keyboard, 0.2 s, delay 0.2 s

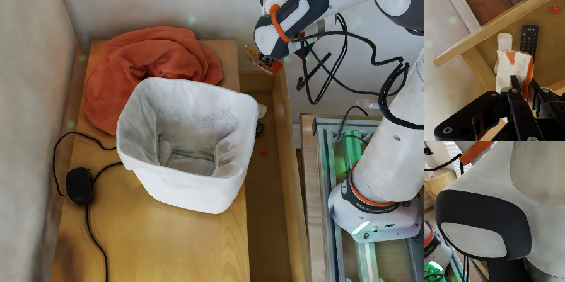R 166 934 817, -2 99 12, -51 10 -85, 15. Camera 1022, 0 86 51, 100 0 0

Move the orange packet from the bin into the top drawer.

> d1 f26 w2 i1 j1 x14
